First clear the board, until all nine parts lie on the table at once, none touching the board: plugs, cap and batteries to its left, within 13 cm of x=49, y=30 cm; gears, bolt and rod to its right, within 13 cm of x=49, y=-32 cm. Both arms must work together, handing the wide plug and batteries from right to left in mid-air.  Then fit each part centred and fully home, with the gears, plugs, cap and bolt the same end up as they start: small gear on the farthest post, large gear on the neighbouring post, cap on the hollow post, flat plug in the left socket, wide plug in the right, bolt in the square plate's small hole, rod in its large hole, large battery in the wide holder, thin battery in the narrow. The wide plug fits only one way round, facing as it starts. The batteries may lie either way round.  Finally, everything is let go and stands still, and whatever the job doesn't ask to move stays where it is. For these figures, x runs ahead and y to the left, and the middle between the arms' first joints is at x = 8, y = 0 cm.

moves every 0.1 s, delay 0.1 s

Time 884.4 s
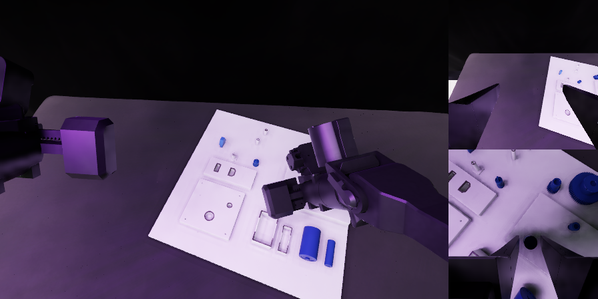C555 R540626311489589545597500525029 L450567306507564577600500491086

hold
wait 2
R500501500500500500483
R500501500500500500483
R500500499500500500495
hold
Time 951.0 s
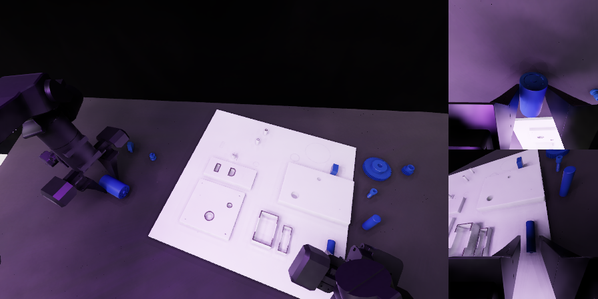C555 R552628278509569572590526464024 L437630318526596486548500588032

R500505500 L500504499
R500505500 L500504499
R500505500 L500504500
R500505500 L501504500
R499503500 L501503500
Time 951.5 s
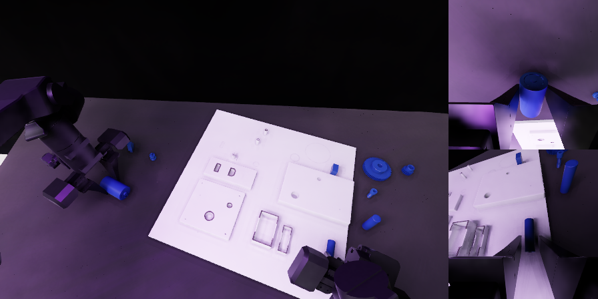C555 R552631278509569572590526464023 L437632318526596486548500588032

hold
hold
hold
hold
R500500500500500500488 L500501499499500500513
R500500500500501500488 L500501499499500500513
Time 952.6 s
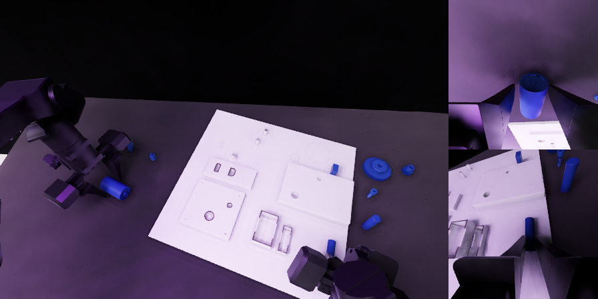C555 R552631278509569572590526464013 L437633317526596485548500588044

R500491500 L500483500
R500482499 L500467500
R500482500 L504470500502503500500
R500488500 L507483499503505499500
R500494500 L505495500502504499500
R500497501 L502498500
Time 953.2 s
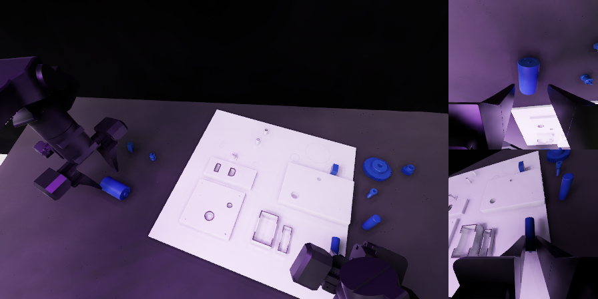C555 R552625278509569572590525465013 L439623318526596487552498585044

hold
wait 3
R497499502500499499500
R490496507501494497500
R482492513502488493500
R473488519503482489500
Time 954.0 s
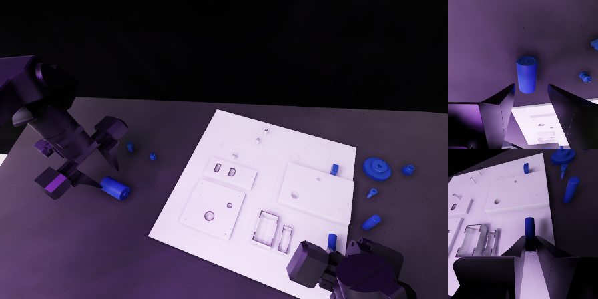C555 R549624280507568573592523469013 L439622318526596487553497585044

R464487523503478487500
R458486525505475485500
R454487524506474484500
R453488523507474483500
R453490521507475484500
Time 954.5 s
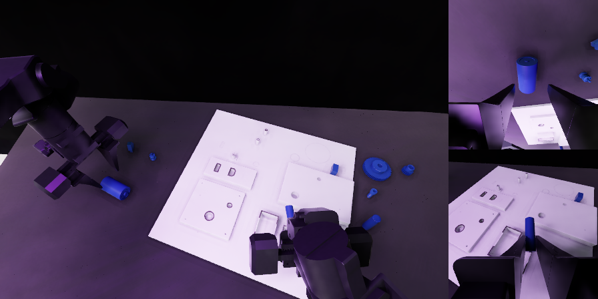C555 R530618292492563578599500510013 L439622318526596487553497585044

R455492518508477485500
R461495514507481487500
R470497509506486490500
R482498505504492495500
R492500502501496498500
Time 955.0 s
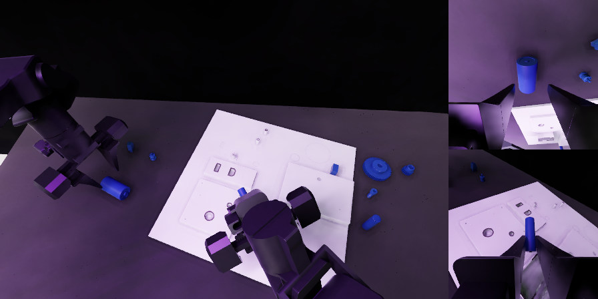C555 R511615300479557579588476541013 L439622318526596487553497585044

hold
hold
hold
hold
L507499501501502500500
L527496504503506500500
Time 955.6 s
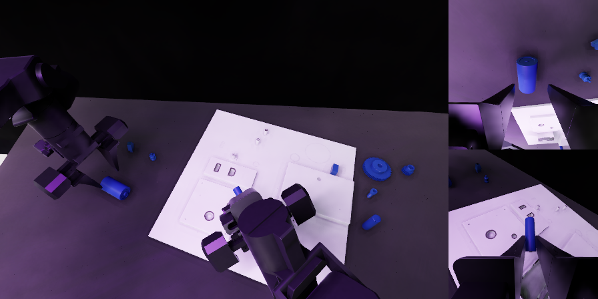C555 R510615300478557579587475542013 L439622318526596487553497585044

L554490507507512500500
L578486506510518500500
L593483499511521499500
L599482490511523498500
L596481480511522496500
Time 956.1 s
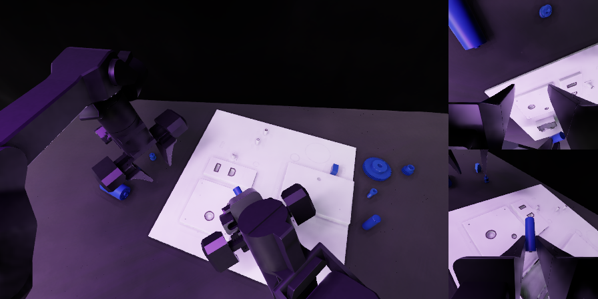C555 R510615300478557579587475542013 L472616318524597493573487567044

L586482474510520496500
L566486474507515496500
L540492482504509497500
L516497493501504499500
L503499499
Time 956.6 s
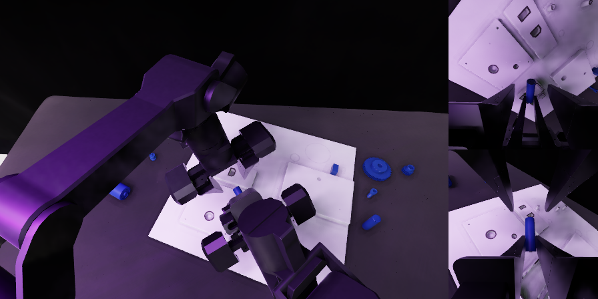C555 R510615300478557579587475542013 L505610307529596499587474542044

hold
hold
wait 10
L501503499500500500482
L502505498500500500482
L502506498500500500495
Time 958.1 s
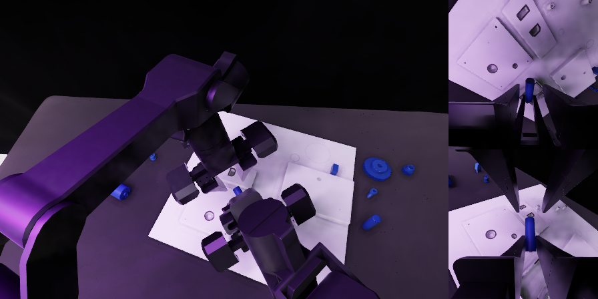C555 R510615300478557579587475543013 L506610307529596498587475542026

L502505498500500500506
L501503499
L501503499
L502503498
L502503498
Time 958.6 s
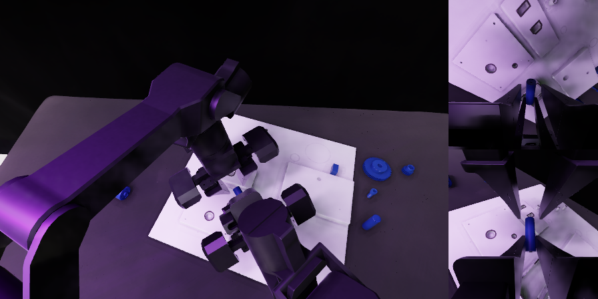C555 R510615300478557579587475543013 L507612306529596498587475542027

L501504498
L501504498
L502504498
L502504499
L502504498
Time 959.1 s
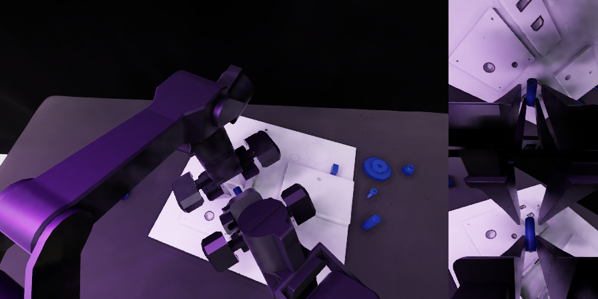C555 R510615300478557579587475543013 L507614305529596498587475542027

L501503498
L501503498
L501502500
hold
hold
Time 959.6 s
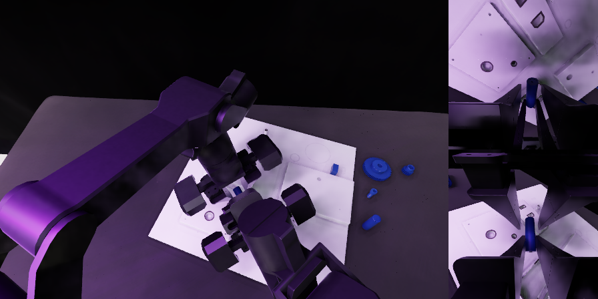C555 R510615300478557579587475543013 L508615304529596498587475542027

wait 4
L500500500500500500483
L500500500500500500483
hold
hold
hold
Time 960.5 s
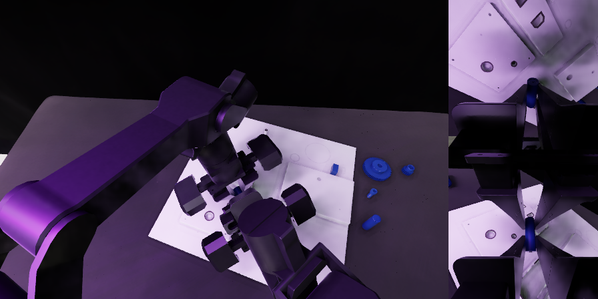C555 R510615300478557579587475542013 L508615304528596498587475542013

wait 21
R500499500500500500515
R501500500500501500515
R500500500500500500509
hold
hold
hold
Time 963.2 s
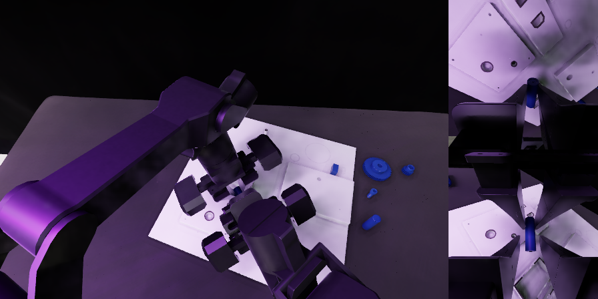C555 R510615300478557579587475543027 L508615304528596498587475542013

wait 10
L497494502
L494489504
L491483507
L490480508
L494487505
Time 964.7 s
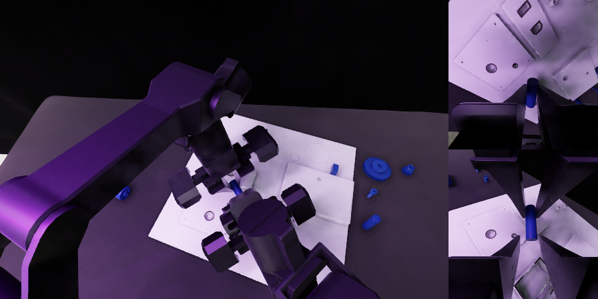C555 R510615300478557579587475543027 L506611307528596498587475543013

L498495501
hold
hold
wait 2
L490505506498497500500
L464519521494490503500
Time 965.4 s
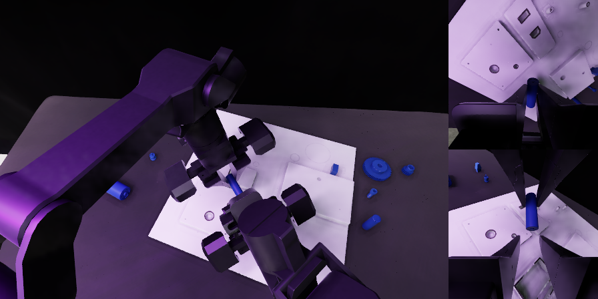C555 R510615300478557579587475543027 L504609308529596498587475543013

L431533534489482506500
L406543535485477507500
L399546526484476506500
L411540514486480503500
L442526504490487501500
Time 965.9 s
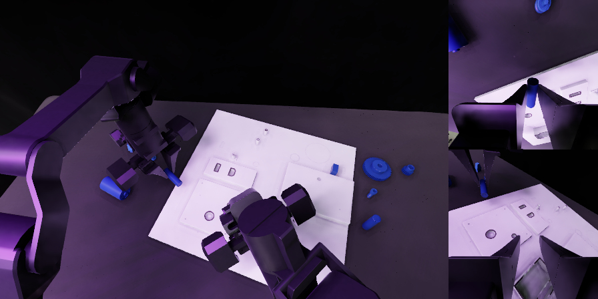C555 R510615300478557579587475543027 L466627322522596486569495573013

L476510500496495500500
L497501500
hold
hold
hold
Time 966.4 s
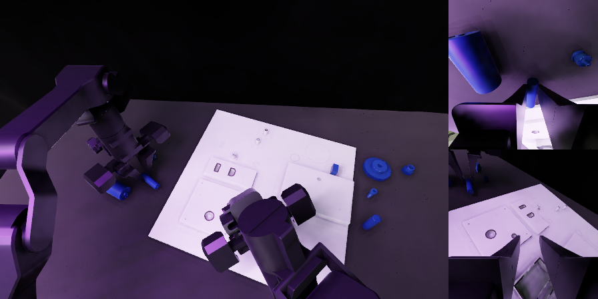C555 R510615300478557579587475543027 L456631322523596482563500578013

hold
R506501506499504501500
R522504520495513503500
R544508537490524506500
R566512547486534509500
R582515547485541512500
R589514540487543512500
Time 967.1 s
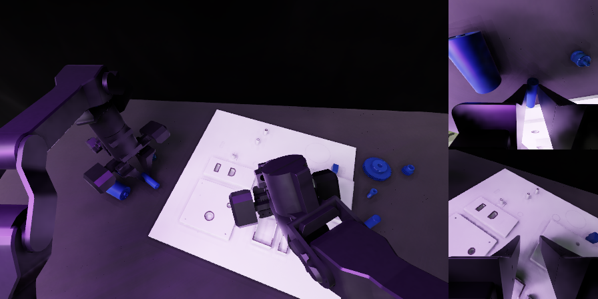C555 R531619315501567574599488510027 L456631322523596482563499578013

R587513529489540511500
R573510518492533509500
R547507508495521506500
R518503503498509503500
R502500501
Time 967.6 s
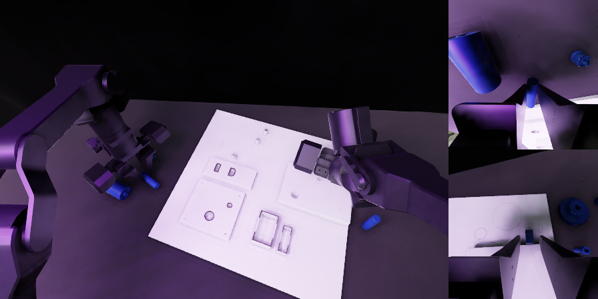C555 R565624324526579555590500457027 L456631322523596482563499578013

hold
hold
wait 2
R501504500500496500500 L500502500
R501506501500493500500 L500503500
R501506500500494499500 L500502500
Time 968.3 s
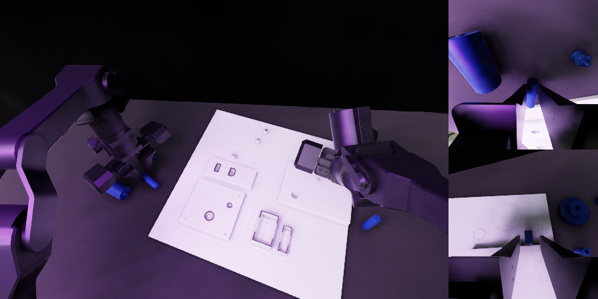C555 R565625325525579556591500459027 L456631322523596482563499578013

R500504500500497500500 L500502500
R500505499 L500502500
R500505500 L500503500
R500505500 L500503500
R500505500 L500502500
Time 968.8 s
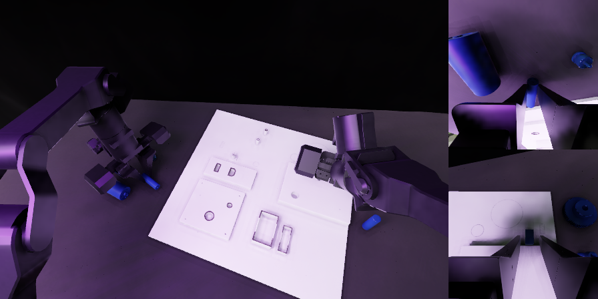C555 R565627325522579557593501463027 L456632322523596482563499578013

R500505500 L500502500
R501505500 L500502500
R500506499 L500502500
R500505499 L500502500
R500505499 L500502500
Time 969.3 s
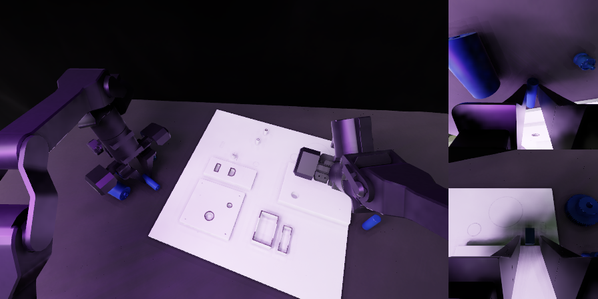C555 R565629325522579557593501463027 L456633322523596482563499578013

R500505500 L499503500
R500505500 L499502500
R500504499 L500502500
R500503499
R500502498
